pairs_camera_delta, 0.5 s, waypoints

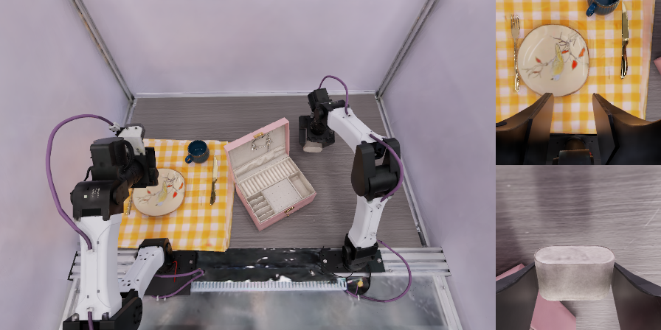R 246 -81 1034, 3 17 99, 100 2 -3, 69. L -281 18 758, 1 -30 95, 100 -1 -1, 40. Camera 947, -1 -50 -87

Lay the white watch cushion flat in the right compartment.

R: position x=-13 y=+39 z=-66 rotation rx=+3.3 ry=-29.0 rz=-43.8 grip=-11 | L: position x=+0 y=+0 z=+0 grip=+1
